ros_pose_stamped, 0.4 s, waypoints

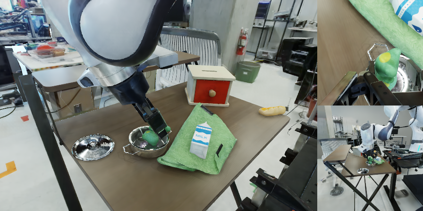R 582 187 48, -14 -49 -86, -97 25 2, 52. Camera 280 442 312, 68 -57 -46, -62 -78 5
pose: {position: {x: 0.5817, y: 0.1867, z: 0.0485}, orientation: {x: 0.593, y: -0.761, z: 0.155, w: 0.213}}
gripper: {position: 0.0520}

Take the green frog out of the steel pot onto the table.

pose: {position: {x: 0.5835, y: 0.1852, z: 0.0445}, orientation: {x: 0.595, y: -0.761, z: 0.158, w: 0.206}}
